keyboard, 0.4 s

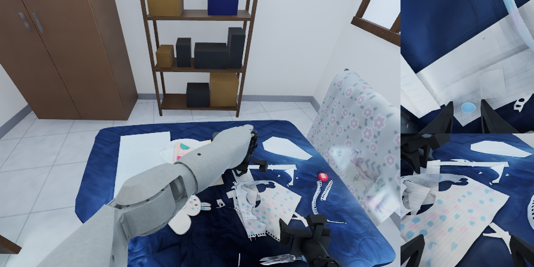R 307 638 281, -1 39 92, 100 3 -1, 89. L 169 700 528, 0 100 1, -42 1 -91, 28. Base. Camera 715, 0 67 74, 100 0 0

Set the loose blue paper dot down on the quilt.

L> d2 r1 w1 x18
